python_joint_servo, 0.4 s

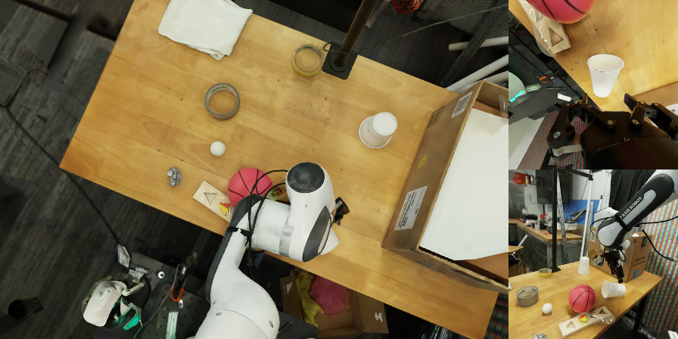R joints -18 -1 7 -134 -23 123 124, 440 -158 105, -19 -29 -94, 86 -51 -2, 82. Camera 368 -11 1361, 12 5 -99, 39 -92 0
arm.servo_j([-0.320, -0.022, 0.123, -2.343, -0.410, 2.149, 2.158])
arm.gripper.move(0.082)

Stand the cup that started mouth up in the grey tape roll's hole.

arm.servo_j([-0.323, 0.079, 0.120, -2.385, -0.479, 2.294, 2.229])
